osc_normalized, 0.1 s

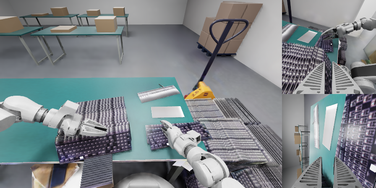R 446 -107 86, 82 27 -51, -49 -16 -86, 37. L 356 206 170, 5 -83 -55, -95 -21 22, 19. Base. Camera 59 23 675, 75 0 -66, 1 -100 0

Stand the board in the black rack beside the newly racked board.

[-0.091, -0.003, 0.002, 0.016, -0.040, -0.006, 0.33, -0.004, -0.012, 0.019, -0.021, 0.049, 0.024, 0.54, 0.000, 0.000, 0.000]
